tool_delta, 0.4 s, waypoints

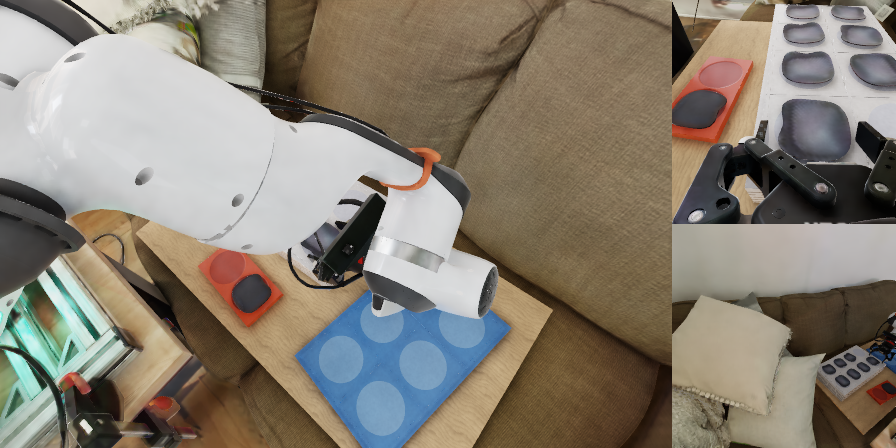R -90 610 320, -70 50 51, 59 1 80, 87. Camera 880, -9 86 50, 99 11 0

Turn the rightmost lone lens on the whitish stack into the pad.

R489503507500500499501
